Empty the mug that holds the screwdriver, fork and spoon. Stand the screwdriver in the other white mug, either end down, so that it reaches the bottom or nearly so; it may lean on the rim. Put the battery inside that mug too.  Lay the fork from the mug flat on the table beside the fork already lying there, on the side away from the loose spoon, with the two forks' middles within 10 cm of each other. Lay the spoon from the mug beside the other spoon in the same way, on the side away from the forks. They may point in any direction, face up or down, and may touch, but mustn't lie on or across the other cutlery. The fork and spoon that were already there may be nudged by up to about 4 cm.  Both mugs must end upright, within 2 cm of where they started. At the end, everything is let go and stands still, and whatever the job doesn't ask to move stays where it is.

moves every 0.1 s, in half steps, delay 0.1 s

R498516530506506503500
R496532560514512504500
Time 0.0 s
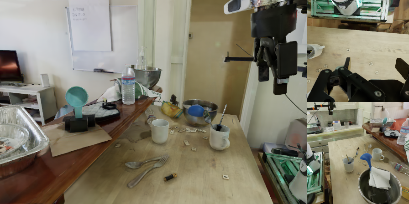C519 R569526343524597505480510403089e671462353

R491556608523524507500
R490574642529532512500
R493584661532536517500
R497588667534536519500
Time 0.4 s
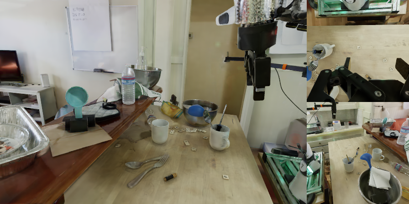C519 R567534358523597513470520407089e670462352

R500586668535536521500
R501586666537536521500
R501584666537536523500
R499584663535536523500
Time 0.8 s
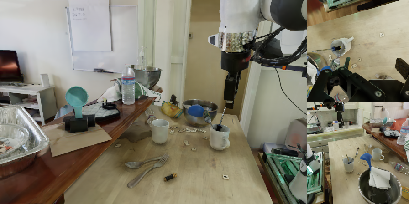C519 R565547383518595526452532418089e670463348

R499584663535536525491
R495586663533534525491
R495580649529530522487
R493574632525528522494
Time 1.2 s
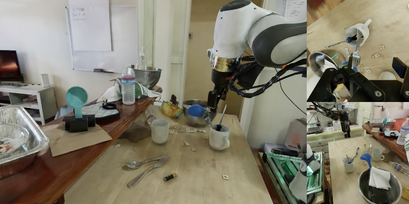C519 R565559408513591540435538434079e664462345

R492556602520522517493
R491542576514516514500
R492524543511510510500
R493510523507506505500
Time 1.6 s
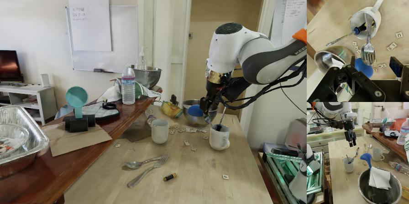C519 R564569424510588547425538446071e655459346

R495502509506502503500
R495498505
R497496506
R497496508
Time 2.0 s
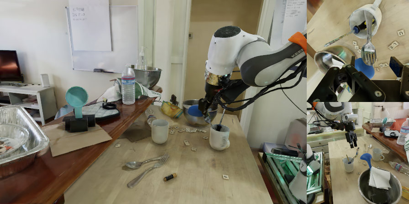C519 R564569424510587548424538447071e653459347

R499498506
R499498504
hold
hold
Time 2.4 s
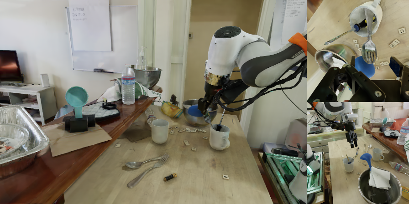C519 R563569425509587549424538447071e653459346

hold
R503516508
R506530517498502500500
R508554529496502499490
R507574537494502499490
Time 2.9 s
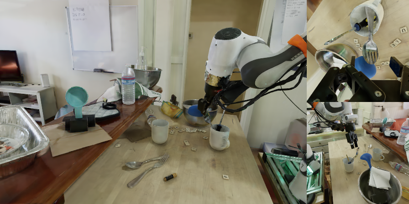C519 R564571427509586550424538448068e651458348

R503570533494500499493
R501558524
R498540514
R497524510
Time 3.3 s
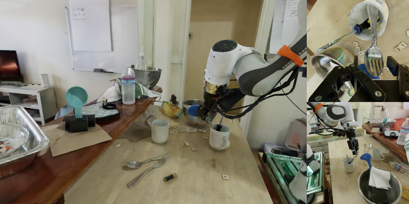C519 R565580431509587548424537447061e645457352

R497512508
R497504506
R495502505
R495500503
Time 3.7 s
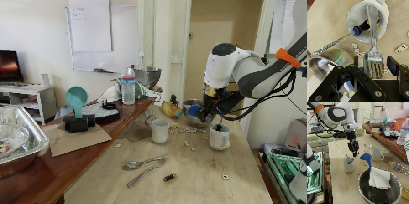C519 R565582432509587548424537447061e643457353

R495500503
R497500504
R497500504
R497500504
R497500504
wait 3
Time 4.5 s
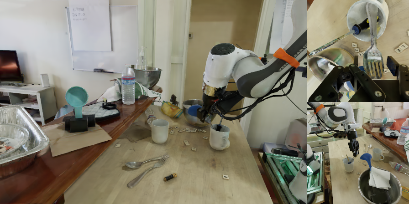C519 R565582432509588547424537447061e643457354

hold
hold
hold
R500500498500500500460
R500500498500500500460
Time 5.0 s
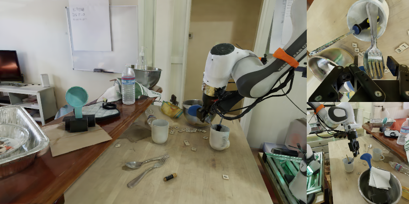C519 R565582432509588547424537447058e642457354

R500500498500500500460
R500500498500500500460
R500500498500500500460
R500500498500500500460
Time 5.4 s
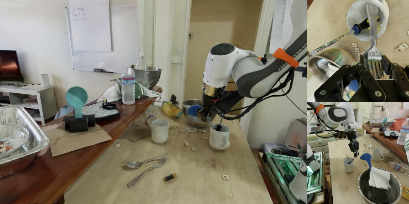C519 R565582432509588547424537447040e642457354

R500500498500500500460
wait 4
R497490504
R493480507
R478456515
R467434520
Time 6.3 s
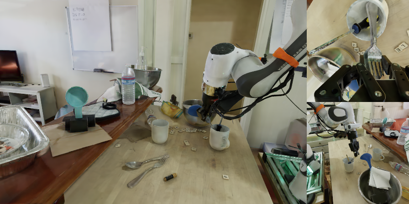C519 R564581433509588547423536447040e643457354

R454408522
R447392521
R443372518
R439360516
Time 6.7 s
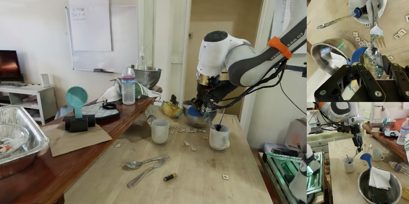C519 R557570436509587548423537448040e643457354

R425362518
R412370522
R408394521495498495490
R406418523493498495490
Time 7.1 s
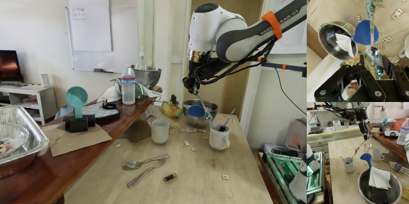C519 R545546441508586551422537449040e642457356

R417448516491498495490
R430468510491498495490
R453486503491498495490
R472496496491498495490
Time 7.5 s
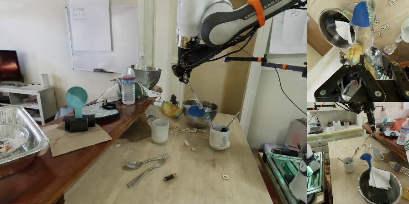C519 R536539444508586551422537449040e637456360

R485500492491498495490
R493500489493498495490
R496500487492496497490
R496500487492496497490
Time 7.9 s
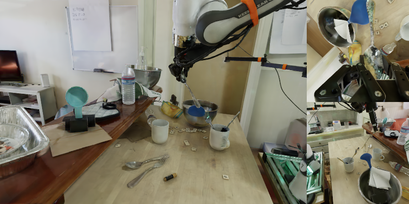C519 R534539444509586549423537449040e635456362

R495500489494498497490
R499498496
hold
R501502504
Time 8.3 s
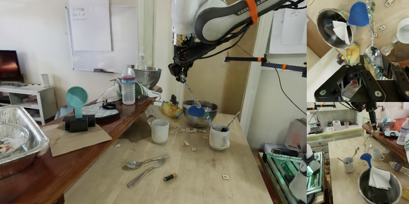C519 R534538442510587548424537447040e634456362

R501502504
hold
hold
hold
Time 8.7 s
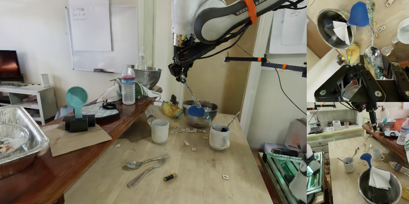C519 R534539443510588547424537447040e634456362

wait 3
R490508488497512510490
R479516477492526517490
R461530460486546530490
R446540450483562538490
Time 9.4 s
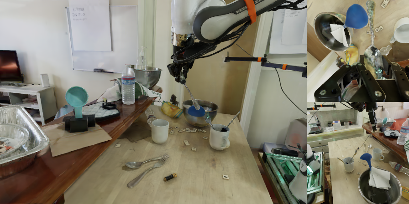C519 R533540441509589544419532452040e633457363

R437552443480572542490
R430560442480578542490
R426574439478580541490
R424584439478582541490
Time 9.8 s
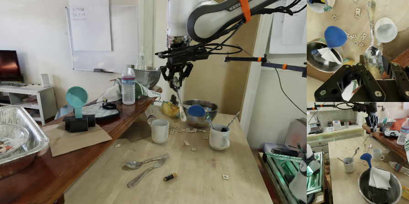C519 R524548430504595530401508486040e629457365

R424598437480582540490
R424612435480584540490
R431612434479584537490
R435608432477584535490
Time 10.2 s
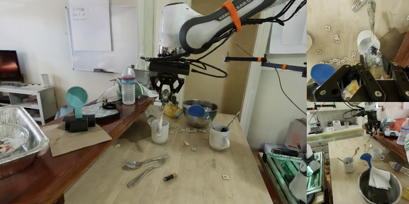C519 R514560422496598520403492522040e624458369

R439590435473586531490
R440578437472586528490
R440576439470586526490
R440580439468586524490
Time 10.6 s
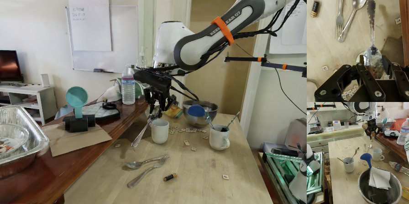C519 R504573413488599510422485561040e617461374

R458596456477564517490
R474612470486540510490
R497614492493522505490
R511608508497514504490
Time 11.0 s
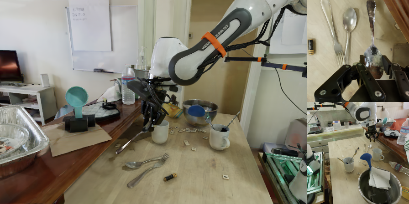C519 R498586406482598502444488582040e610464379

R521600521502508502490
R524594528504506503490
R521588523506504503490
R520584519506502503490
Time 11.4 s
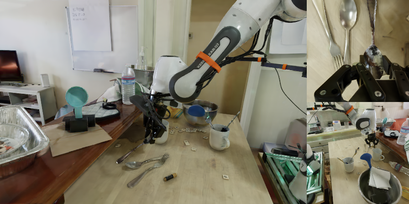C519 R500602410481598500448490585040e603469385

R514572512
R511562506
R508546501
R506534499
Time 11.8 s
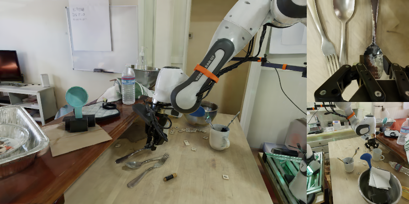C519 R501610412481598500448489585040e600472388

R506522499
R507514497
R505510497504502499516
R505510497504502499516
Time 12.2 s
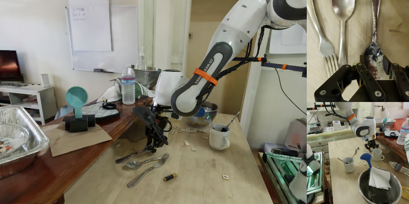C519 R501612412481598500448489585040e598473388

R504510499504502499516
R506510499504502499509
R504508499
R502504500
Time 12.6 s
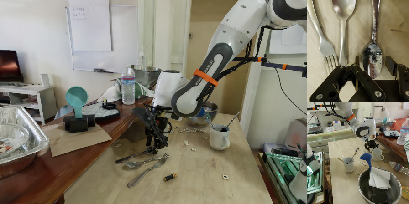C519 R502613411482598501448489585056e598473388

hold
hold
hold
hold
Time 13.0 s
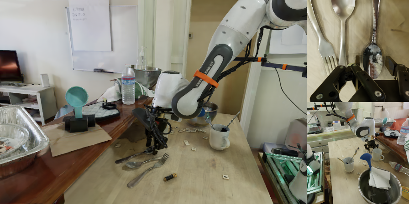C519 R502613412481598502449488585055e597474388

R504500499
hold
hold
hold
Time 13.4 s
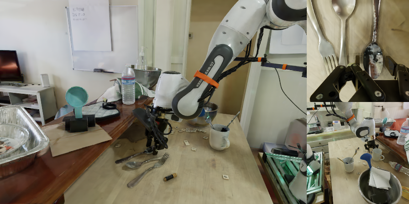C519 R502614412481598502449488585055e598473388

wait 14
R507468493497500504500
R514436488495500505500
R533432454481500520500
R542444449481498523500
R553462439476498527500
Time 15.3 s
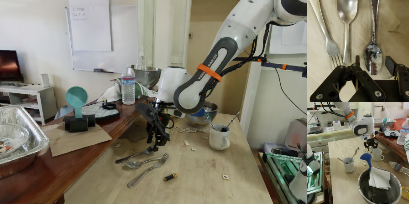C519 R503606407474596496450490586055e604469387

R560478444478498527500
R559496440476496529500
R555498441480494529500
R536494457484496524500
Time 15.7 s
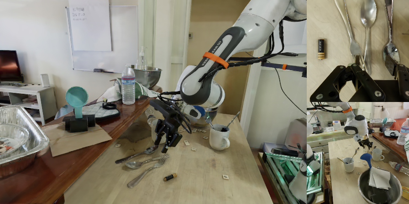C519 R513604398461591484451494587055e614466390

R537504439477494531500
R519492440475494533500
R533476410460494551500
R544456389446494565500e719766808
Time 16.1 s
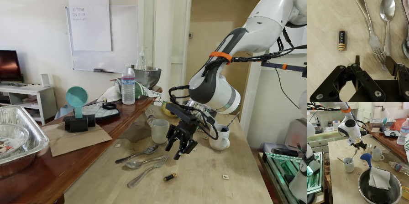C519 R522606391455586478448494585055e622469401

R515484391447496561485e679812790
R482510396451498558485e630844753
R451514404457502548488e580816693
R434520410460504537500
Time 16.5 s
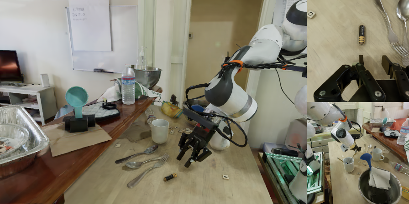C519 R531609384443576468445494583041e638489428

R437516432468506524500
R446514466482506514500
R455508492491504509500
R463506505495504505500
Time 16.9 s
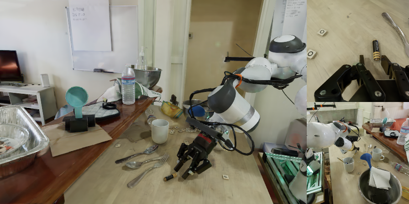C519 R527611373435564458446500584040e643516442

R471506508
R475508509
R477508509
R477508509
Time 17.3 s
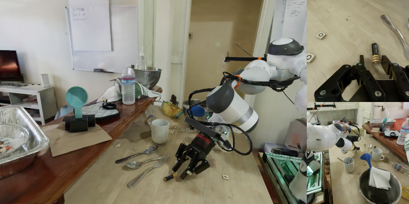C519 R525611373434562458446500584040e642519443

R479508507
R485506504
R492504501
hold
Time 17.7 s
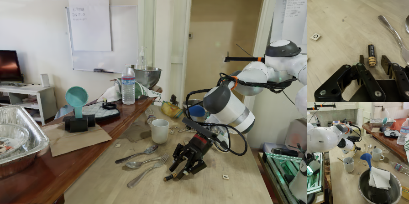C519 R522612374433562459447500585040e641521443

hold
hold
R504498501
R504498501
R504498501
R504498501
R504498501
R504498501
R504498501
R504498501
R504498501
R504498501
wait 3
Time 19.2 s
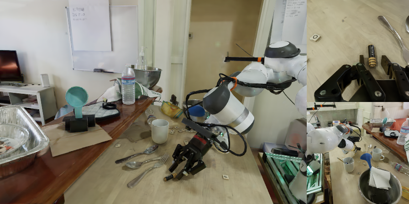C519 R522612374433561458447500585040e641522444

hold
hold
hold
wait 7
R500500500500500500460
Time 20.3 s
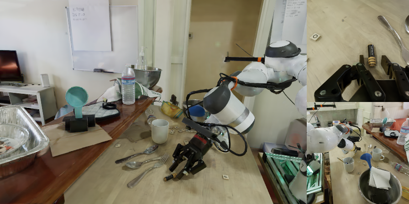C519 R523612374433562459447500585040e641521444

R500500500500500500460
R500500500500500500463
R500500500500500500473
R500500500500500500483
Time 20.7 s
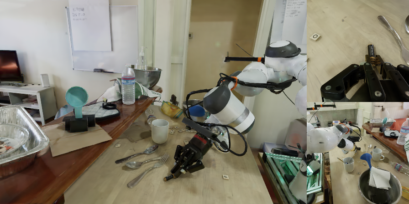C519 R523612374433562459447500585015e641521444

R500500500500500500487
R500500500500500500487
R500500500500500500487
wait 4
R499470508503500496490
R498440516505500493490
R493418562516498474490
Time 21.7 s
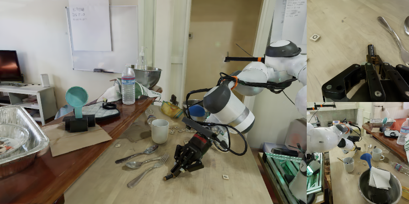C519 R521609375432562459448499585013e641515441

R493414604527498453490
R493422634534498444490e416110153
R496438643542500443490e406154135
R498436686556500435490e385194074
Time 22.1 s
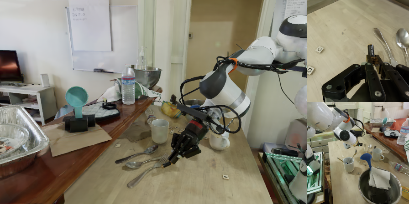C519 R519598376438564455445506584013e640495432

R509456681561500438490e389252102
R511444695566502435490e400304134
R517454682565502439490e408352180
R519444695566502431490e413396227
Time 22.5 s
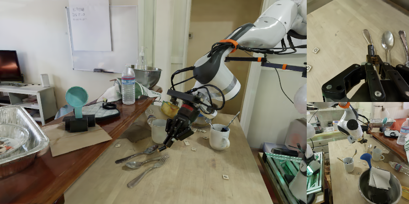C519 R515587388446572458445507583013e636470408

R522458703568504421490
R510460703564506420490
R484466686555504429490
R460468668549502438490
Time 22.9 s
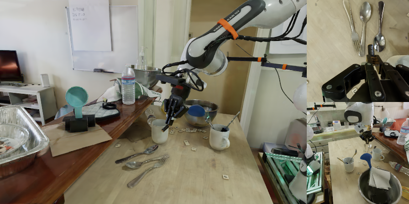C519 R519579413474594479446504584013e627460378

R451486632541498451490
R451508602536496461490
R453510564523496477490e372572433
R452494540511496492490e422548463
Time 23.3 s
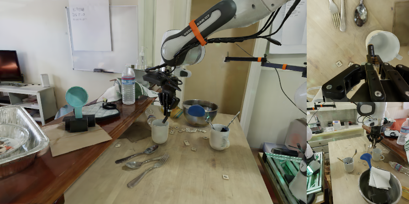C519 R519580430501600498447502585013e603466360

R452472524503496505490
R451456515498494512490
R452448507494494515490
R453446503492494517490
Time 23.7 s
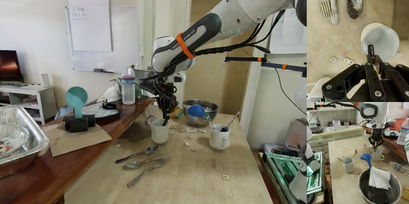C519 R517584434509600504448501585013e593472355

R461452503492494515490
R476466499495496509490
R491482495495498505490
R499496494
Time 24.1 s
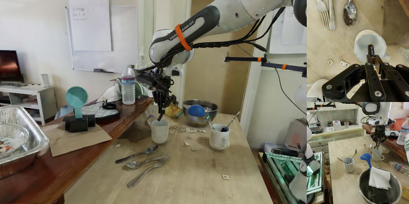C519 R512578435503600502446500584013e594472356

R503504494
R505508497
R504508499
R504508499
R502506498
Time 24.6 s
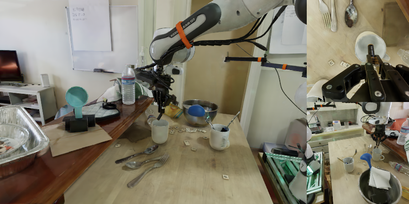C519 R512577434502600501446501584013e595471357

R500506500
R498504500
hold
hold
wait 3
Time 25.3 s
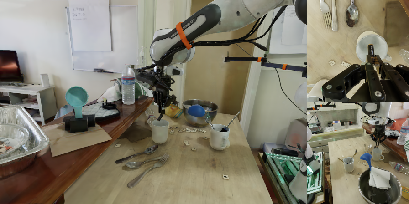C519 R513578434503600500446501584013e594472357

hold
R497518504
R495536505
R495564507504502501490
R494586511504502499490
R496590516
R497588518
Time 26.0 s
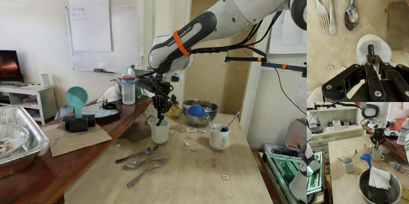C519 R512586433502600500447501585013e591474356

R497566518502500498490
R496548516e466532495
R494528511e476522497
R492516511
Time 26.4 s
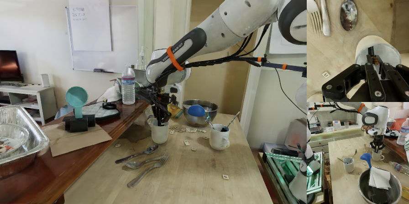C519 R513597434504600501448501585013e585479355

R490506511
R491500509
R491496509500498502514
R491496509500498502510
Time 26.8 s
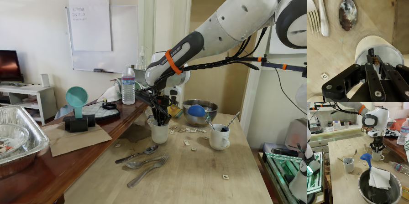C519 R513599434504600501448501585013e584481354

R491496509500498502509
R491496509
R491496507
R493498503
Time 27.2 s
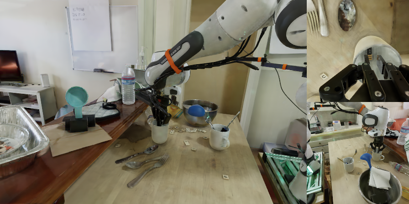C519 R512598435503600501448500585023e584481355

hold
hold
hold
hold
